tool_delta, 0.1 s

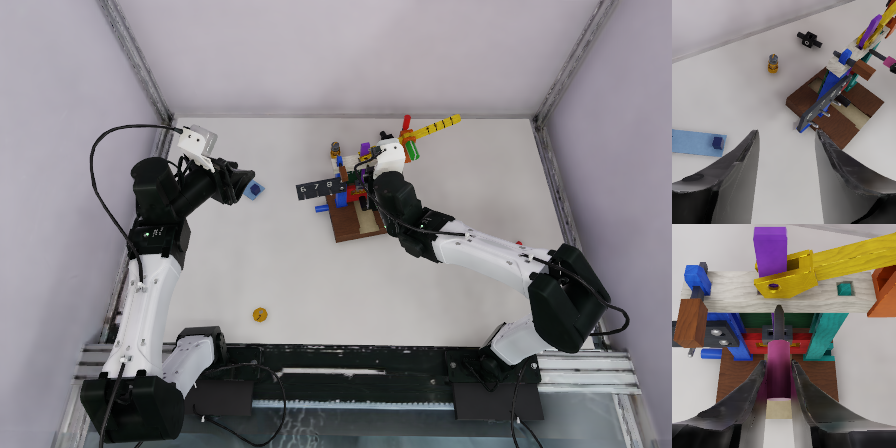R 79 774 547, -20 30 93, 98 -2 21, 16. L -196 670 506, 56 14 81, 83 -12 -55, 37. Camera 990, -1 87 49, 100 1 0

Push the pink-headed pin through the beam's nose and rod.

R517497501501504502484 L500500500500500500499
